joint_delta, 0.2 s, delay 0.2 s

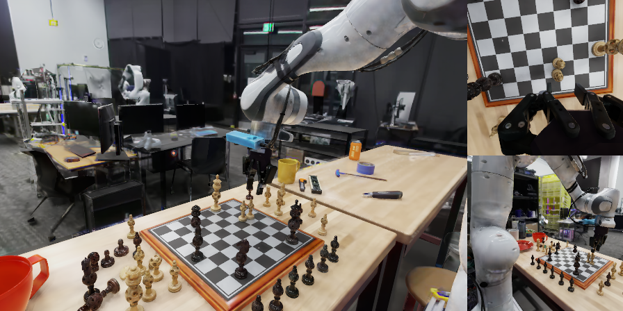R joints -4 6 -8 -122 11 128 78, 547 -91 118, 2 14 -99, 99 -13 0, 43. Camera 50 477 420, 70 -67 -25, -68 -73 4

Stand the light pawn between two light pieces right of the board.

R504524502480512543492499
